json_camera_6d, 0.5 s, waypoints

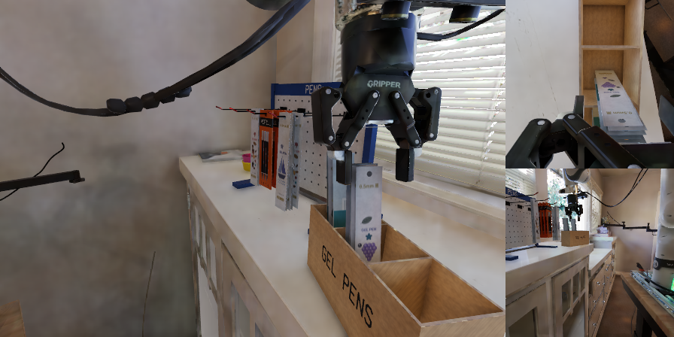R 139 10 312, 3 99 10, -99 4 -15, 71. Camera 272, 0 -96 -27
{"arm": {"position": [0.139, 0.010, 0.312], "rotation": [0.154, 0.097, -0.983, -0.988, 0.044, -0.151], "gripper": 0.071}}

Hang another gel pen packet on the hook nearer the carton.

{"arm": {"position": [0.138, 0.009, 0.315], "rotation": [0.154, 0.105, -0.983, -0.988, 0.044, -0.150], "gripper": 0.070}}
